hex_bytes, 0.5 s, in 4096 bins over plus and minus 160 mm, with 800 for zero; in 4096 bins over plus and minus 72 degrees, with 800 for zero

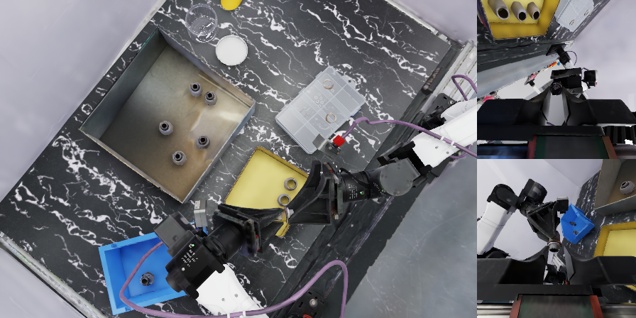R 108 791 5, -99 -1 -14, -8 87 49, 38. L 71 787 -6, 61 61 50, -10 -57 82, 26. Camera 1027, 0 99 14, 100 0 0

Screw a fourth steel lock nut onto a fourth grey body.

80480580480880680996D7F58008027FC7FC7FEFFF
